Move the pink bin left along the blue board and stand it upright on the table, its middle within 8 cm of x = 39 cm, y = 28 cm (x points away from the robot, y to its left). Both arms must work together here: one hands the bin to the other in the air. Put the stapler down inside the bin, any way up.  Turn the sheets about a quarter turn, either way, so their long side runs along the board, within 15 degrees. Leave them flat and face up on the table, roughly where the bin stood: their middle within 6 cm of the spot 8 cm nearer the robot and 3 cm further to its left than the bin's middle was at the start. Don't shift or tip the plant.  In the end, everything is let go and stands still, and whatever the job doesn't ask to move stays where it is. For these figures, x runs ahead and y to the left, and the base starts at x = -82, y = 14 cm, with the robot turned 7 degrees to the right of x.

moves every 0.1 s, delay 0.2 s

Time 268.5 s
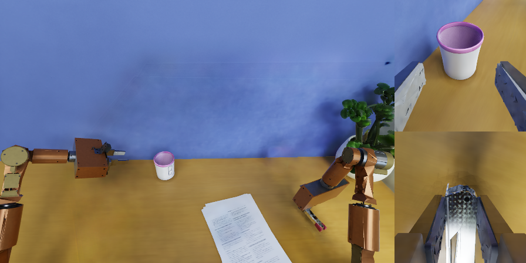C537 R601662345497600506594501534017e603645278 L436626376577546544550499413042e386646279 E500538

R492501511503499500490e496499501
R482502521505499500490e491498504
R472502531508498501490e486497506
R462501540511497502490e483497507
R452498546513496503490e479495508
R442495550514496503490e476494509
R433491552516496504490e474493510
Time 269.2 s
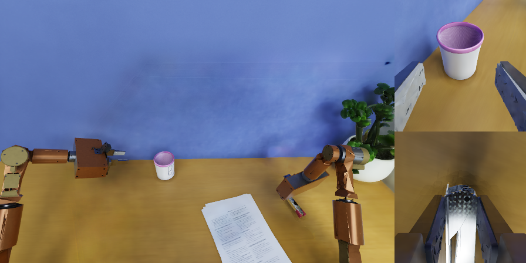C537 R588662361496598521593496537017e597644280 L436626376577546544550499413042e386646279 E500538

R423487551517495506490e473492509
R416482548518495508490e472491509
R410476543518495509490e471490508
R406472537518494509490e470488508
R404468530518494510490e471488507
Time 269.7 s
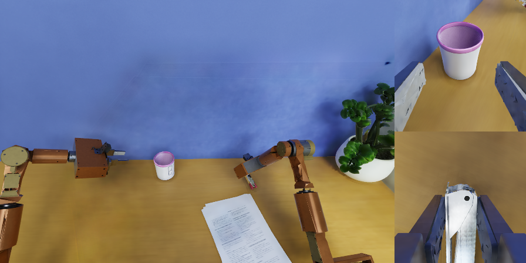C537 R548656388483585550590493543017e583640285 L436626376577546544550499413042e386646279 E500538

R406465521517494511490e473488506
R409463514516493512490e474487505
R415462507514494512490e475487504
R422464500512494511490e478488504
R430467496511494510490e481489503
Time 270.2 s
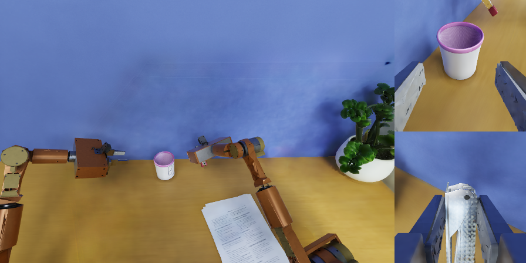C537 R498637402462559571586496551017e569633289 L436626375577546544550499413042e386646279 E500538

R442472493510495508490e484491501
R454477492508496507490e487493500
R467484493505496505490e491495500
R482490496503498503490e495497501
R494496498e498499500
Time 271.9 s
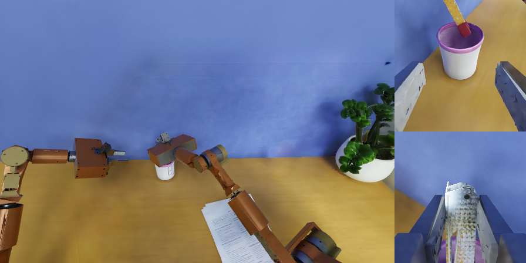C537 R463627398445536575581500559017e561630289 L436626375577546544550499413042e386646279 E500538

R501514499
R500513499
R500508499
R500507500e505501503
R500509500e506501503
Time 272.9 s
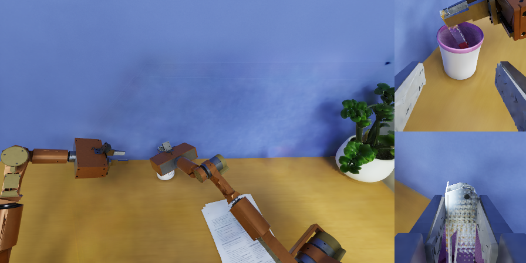C537 R463637398445536576581499559017e565632288 L436626375577546544550499413042e386646279 E500538

R500506499
R500505500
R500504500
R500504500
R500504500
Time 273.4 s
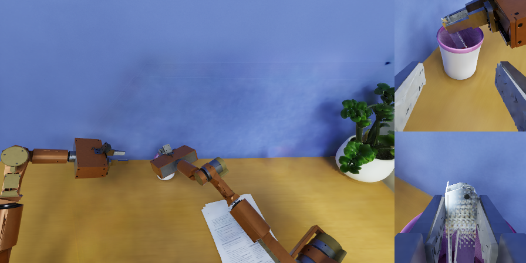C537 R463641398445536575581500559017e565633287 L436626375577546544550499413042e386646279 E500538

R500504499
R500503499
R500503500e504500504
R500504500e504500504
R500504500
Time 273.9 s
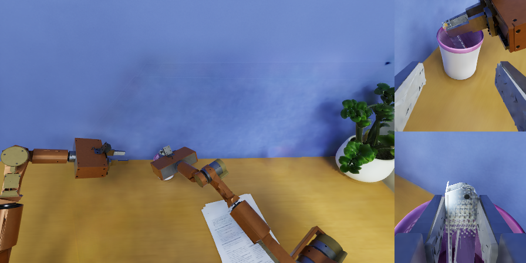C537 R463643397445536575581500559017e565633287 L436626375577546544550499413042e386646279 E500538

R500503500
R500504499
R500505500
R500503500
hold
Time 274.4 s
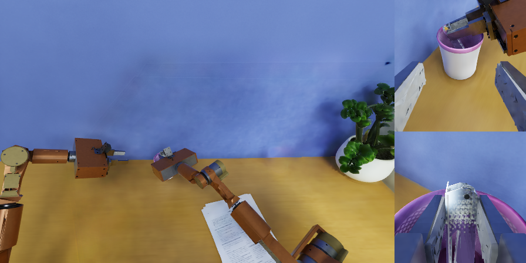C537 R464645398445536576581500559017e567634288 L436626375577546544550499413042e386646279 E500538

hold
hold
hold
R500500500500500500514
R500500500500500500512
hold
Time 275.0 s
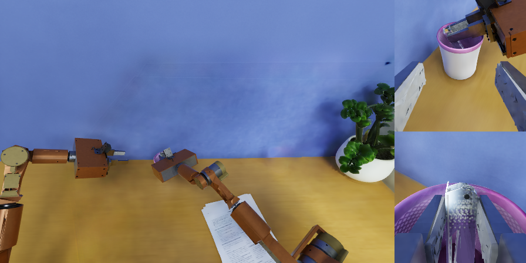C537 R464646398445536575581500559021e567634288 L436626375577546544550499413042e386646279 E500538

hold
hold
hold
R501496498
R502490496
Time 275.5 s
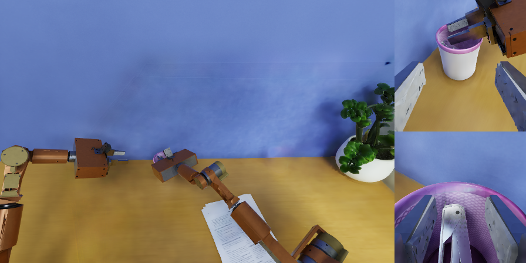C537 R464645398445536575581500559029e567634288 L436626375577546544550499413042e386646279 E500538

R503488496
R504489496
R504489496
R503489496
R503489496
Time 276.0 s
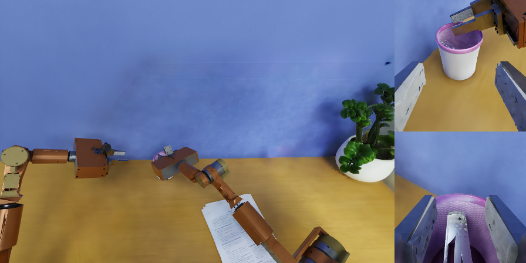C537 R465640396445536576581500559029e567634287 L436626375577546544550499413042e386646279 E500538

R503489496
R502494498
hold
hold
hold
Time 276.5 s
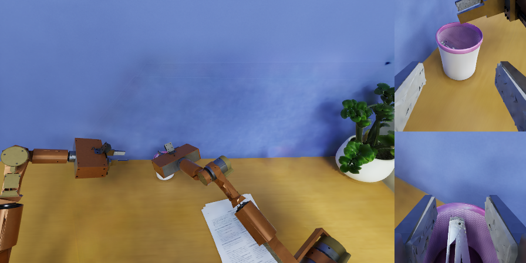C537 R466635394445535576581500559029e568635286 L436626375577546544550499413042e386646279 E500538

hold
R507502501e507502501
R527507502e525510500
R551514500e548518498
R571520493501498499500e571522493
R583526480501495497500e589522485
R587530461499493496500e602516477
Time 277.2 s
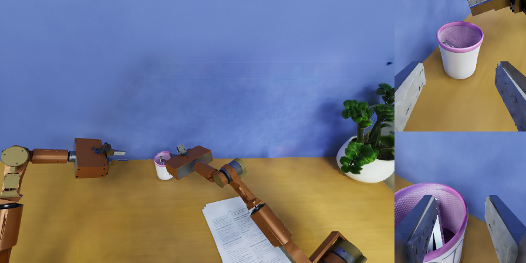C537 R481638394444535575580500560029e584639285 L436626375577546544550499413042e386646279 E500538

R581531439497489494500e608506469
R574532421496486493500e608495462
R567531409494485492500e603483460
R557529404492484491500e591474461
R544521409492485493500e573471466
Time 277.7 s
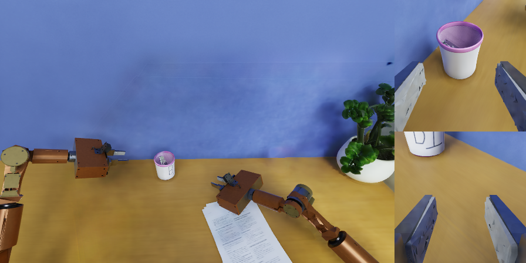C537 R522653363434543562567496574029e635643271 L436626376577546544550499413042e386646279 E500538

R532514427493489495500e553473474
R519508455495493497500e530483485
R509504484498497498500e511493494
R502501497
hold
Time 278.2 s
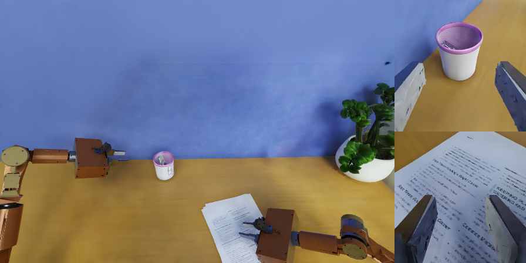C537 R540661326428556541549499587029e666632257 L436626376577546544550499413042e386646279 E500538

hold
hold
hold
R500506500500501500540
R500512500500500500540
R500508500500500500536
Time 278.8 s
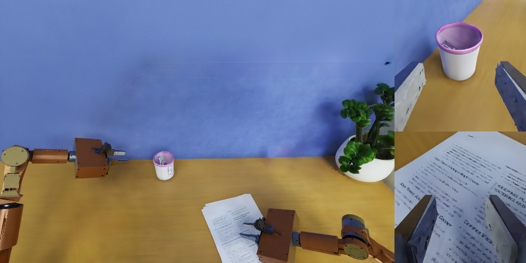C537 R540661326428556541549499587039e666632257 L436626376577546544550499413042e386646279 E500538

R500507500500500500516
R500510500
R500509500
R500508500e497504493
R500506500e497504493
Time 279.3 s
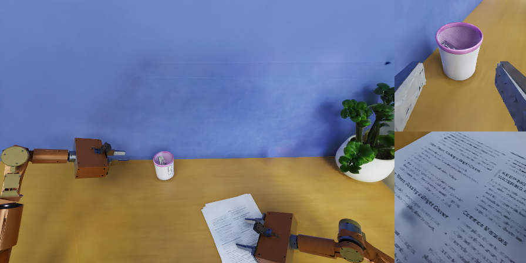C537 R540666326428556541549499587085e666633255 L436626376577546544550499413042e386646279 E500538

R500505499
R505503504500505500500
R509502508500509500500
R510502508500510499500
R512502508500510499500
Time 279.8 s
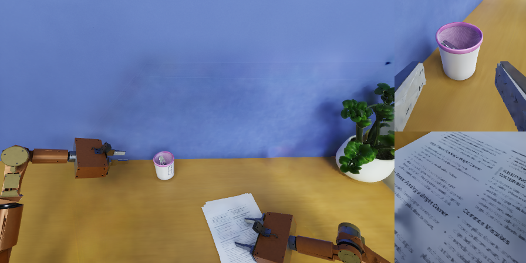C537 R539667327428554544552500585085e664634252 L436626376577546544550499413042e386646279 E500538

R512502508500510499500
R511502508500510499500
R511502508500510500500
R511502508499510500500
R511502507499510499500
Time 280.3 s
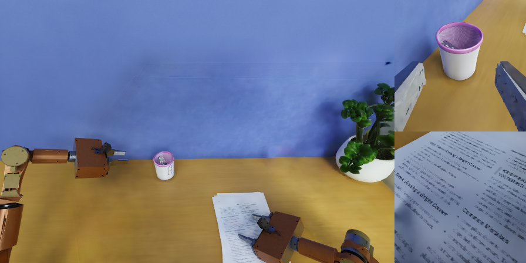C537 R546667333439554558569500573085e657640240 L436626376577546544550499413042e386646279 E500538

R511502507500510499500e479511478
R511502508500510500500
R510502508500510500500
R511502508499510499500
R512502507499510499500
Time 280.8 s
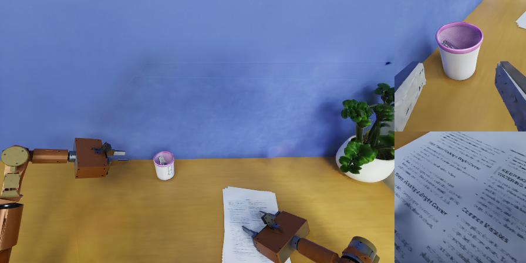C537 R552667338451554569581500558085e647645230 L436626376577546544550499413042e386646279 E500538

R511502507500510500500
R511502507500510500500
R511502508499510500500
R511502508499510500500e470507486
R511501508499510500500e468506486
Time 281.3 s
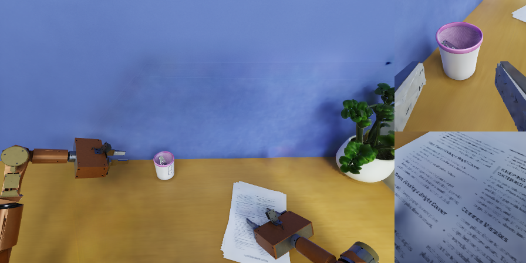C537 R558667342465554577591500542085e635649223 L436626376577546544550499413042e386646279 E500538

R511502507499511500500
R511502507500510500500
R510502507499510500500
R511501508499511500500
R510501508500510500500
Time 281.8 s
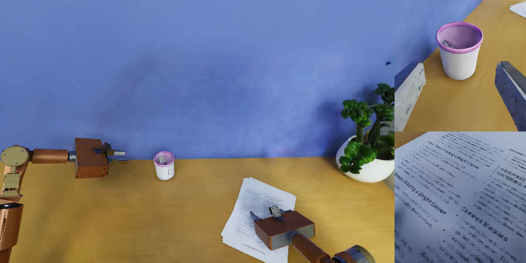C537 R564667347480554582597500524085e620651217 L436626376577546544550499413042e386646279 E500538

R510502507499510500500
R511502507499511500500
R511501507499510500500
R510502507499510500500
R511502508500511500500
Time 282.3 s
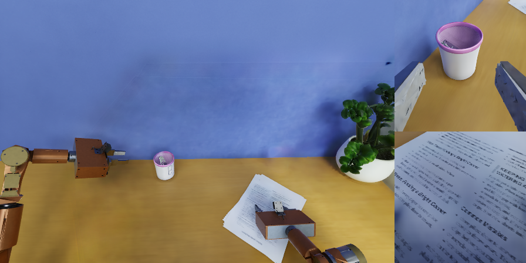C537 R570667351496554584600500504085e606652216 L436626376577546544550499413042e386646279 E500538

R510501507500510500500e487501508
R510501507499510500500e492502512
R512501508499511500500
R511501508500510500500
R510502507499510500500e495502515
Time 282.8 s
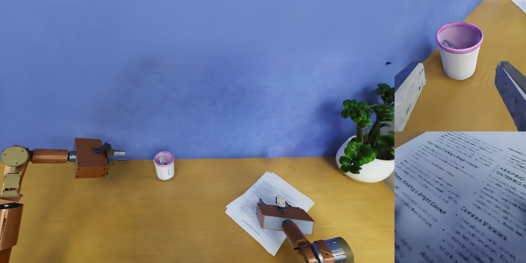C537 R576667356513554583599500484085e596653220 L436626376577546544550499413042e386646279 E500538

R511502507499510500500e500503520
R512500508500510500500
R511501507500510500500
R510502508499511500500e499502522
R509501507499510500500e507503525
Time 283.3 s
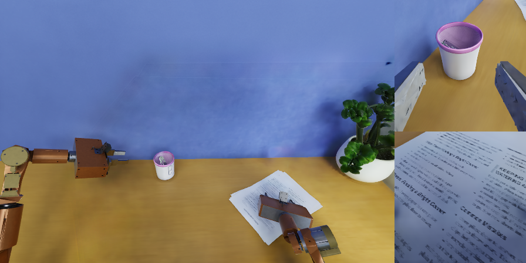C537 R583667360529554579594500466085e590653228 L436626376577546544550499413042e386646279 E500538

R511500508500510500500
R512501508500511500500
R510501507499510500500e502500523
R510501507499510500500e507501526
R512501508500510500500
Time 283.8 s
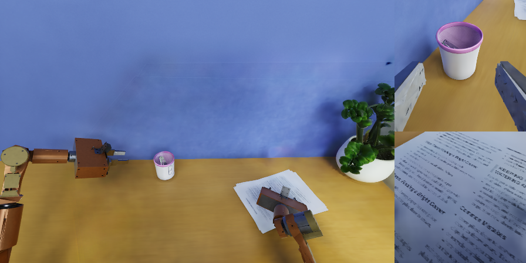C537 R588667364544555572585500448085e587653238 L436626376577546544550499413042e386646279 E500538

R510501507500510500500
R509501507500510500500
R510501507499510501500e504497527
R510501507499510501500e509498528
R510500508500510500500
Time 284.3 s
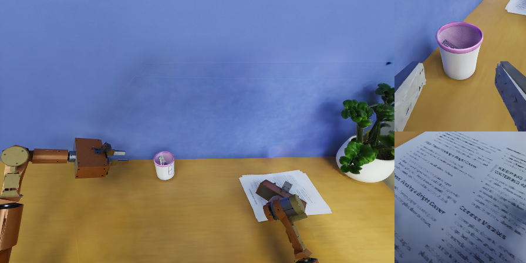C537 R594667369556555562574500433085e585652249 L436626376577546544550499413042e386646279 E500538

R509501507500510500500
R508501507500509500500
R505501504500506500500e506497517
R501495501e511499512
R500490500
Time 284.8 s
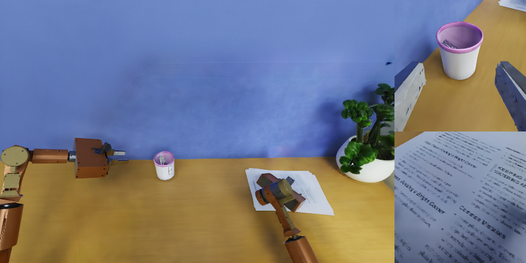C537 R599667372567554551561500421085e585650261 L436626376577546544550499413042e386646279 E500538

R501488500
R500486500
R500486500e507499508
R500486500e509499510
R500487501
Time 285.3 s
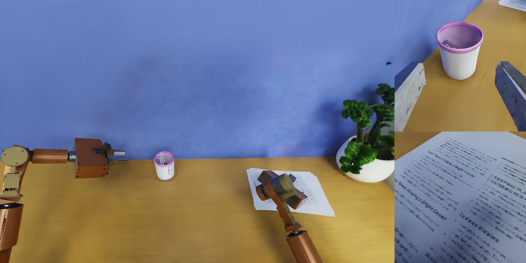C537 R599663371567556549559500420085e588649265 L436626376577546544550499413042e386646279 E500538

R500493501
hold
hold
hold
R491481491501499498500e494500498
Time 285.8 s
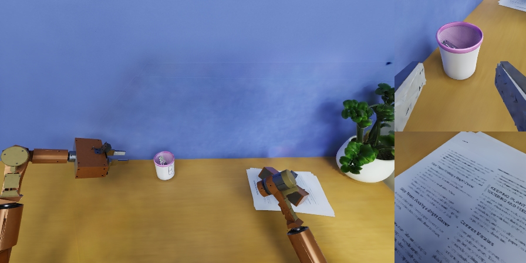C537 R600658372567556549559500419085e588649267 L436626376577546544550499413042e386646279 E500538

R473441469503498494500e480498495
R464418449505500493500e470497494
R472436453505501497500e475497495
R489474479e489499497
R498497497
R500500500
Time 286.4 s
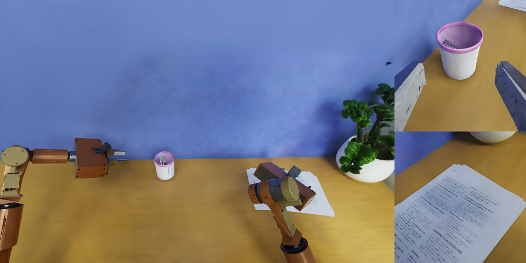C537 R587631355570548553560500420085e579648266 L436626376577546544550499413042e386646279 E500538

hold
hold
hold
hold
hold
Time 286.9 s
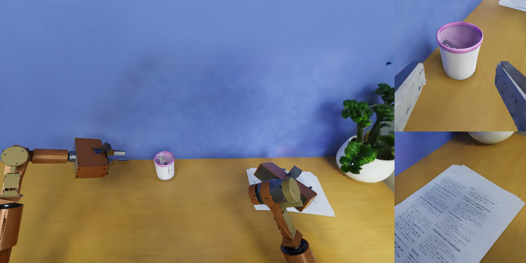C537 R587630354570548553560500420085e579648266 L436626376577546544550499413042e386646279 E500538

hold
hold
hold
hold
hold
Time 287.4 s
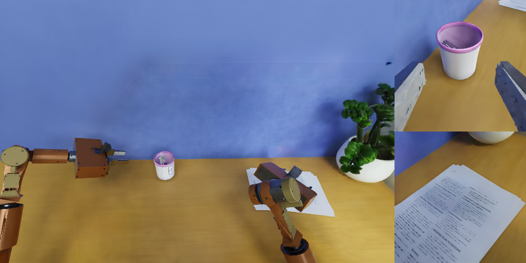C537 R587630354570548553560500420085e579648266 L436626376577546544550499413042e386646279 E500538

hold
hold
hold
hold
hold
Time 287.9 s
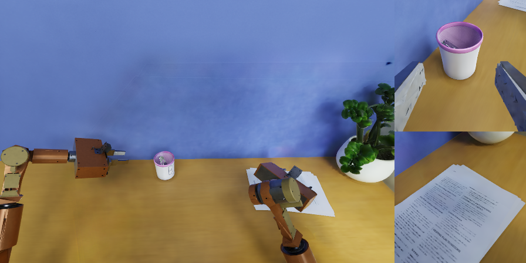C537 R587630354570548553560500420085e579648266 L436626376577546544550499413042e386646279 E500538

done
